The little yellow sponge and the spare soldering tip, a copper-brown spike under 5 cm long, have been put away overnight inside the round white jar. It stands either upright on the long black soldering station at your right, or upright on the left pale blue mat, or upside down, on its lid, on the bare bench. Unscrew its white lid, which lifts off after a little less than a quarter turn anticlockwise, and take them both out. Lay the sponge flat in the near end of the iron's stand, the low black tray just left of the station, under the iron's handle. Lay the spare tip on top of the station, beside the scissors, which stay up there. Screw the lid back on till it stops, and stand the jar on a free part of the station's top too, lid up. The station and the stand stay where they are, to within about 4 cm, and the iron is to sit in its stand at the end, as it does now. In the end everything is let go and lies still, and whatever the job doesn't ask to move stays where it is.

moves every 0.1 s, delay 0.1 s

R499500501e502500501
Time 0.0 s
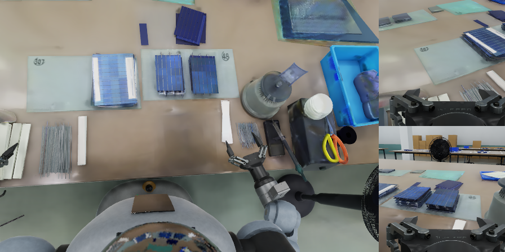C573 R579704297467528590594501534103e576661147 L391706290528558577594500466104e425681162

R494498504501497500500e507501503
R488496507501494500500e515503507
R483494511501492501500e523504510
R477493513502490501500e529504514
R471492514502487500500e536504519
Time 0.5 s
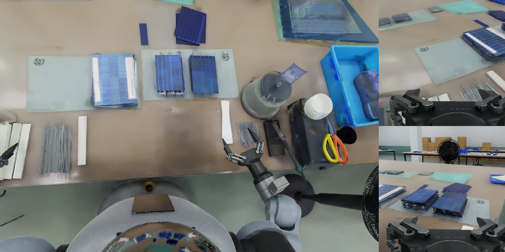C573 R574702301459526588591501542103e583662150 L391706290528558577594500466104e425681162

R468492513502485500500e541503524
R465491513502483499500e545502529
R463493510501481498500e548499534
R462493507500480497500e551495539
R464495504499480496500e552489544
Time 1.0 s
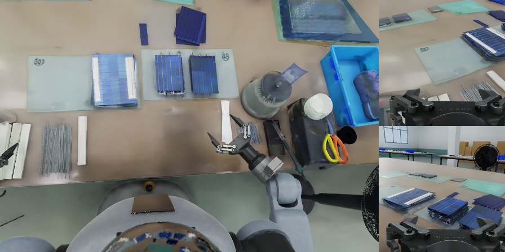C573 R556698307436525572574498567103e605662164 L391706290528558577594500466104e425681162

R466497501499479495500e551484549
R471501497498479493500e549478553
R477504494497479491500e546470555
R483506491496479489500e542463557
R492508490496480488500e537456558
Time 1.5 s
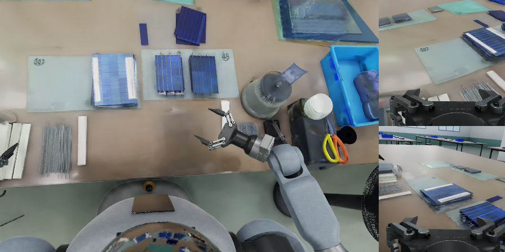C573 R541697305417536543544494590103e630650189 L391706290528558577594500466104e425681162

R501510490495482486500e530449556
R511511491495484484500e523442554
R520510493495486482500e516436551
R529508495495487481500e508432548
R536505497494489480500e500430543
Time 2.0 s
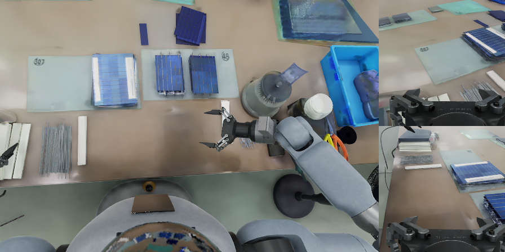C573 R545702300422561514514496599103e643622216 L391706290528558577594500466104e425681162

R541503498494491479500e493432537
R553497503496495477500e486428527
R556489509497497478500e480428522
R556485507497498479500e474432517
R557479510498500479500e470436512
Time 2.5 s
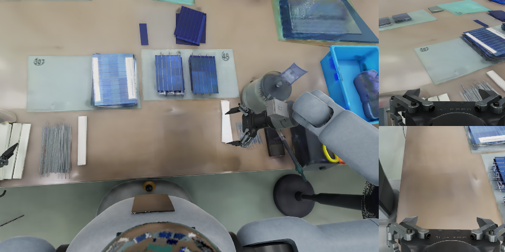C573 R568700300449586498501503600103e637586232 L391706290528558577594500466104e425681162

R556474510499502480500e467440506
R553471510500503481500e465446502
R550468508500503482500e464452499
R546467507500504484500e465458496
R541467507501504486500e467464494
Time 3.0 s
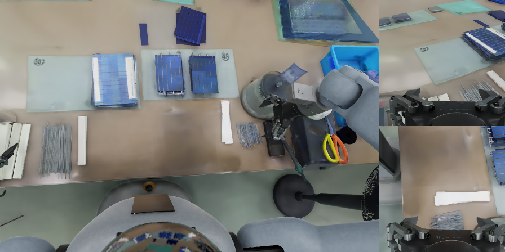C573 R594686303480598497506504600103e621558235 L391706290528558577594500466104e425681162

R535469506502504488500e469470493
R529471505502504490500e473476493
R523476503501503492500e478482494
R516482502501502494500e484488495
R509489501501502496500e491493497
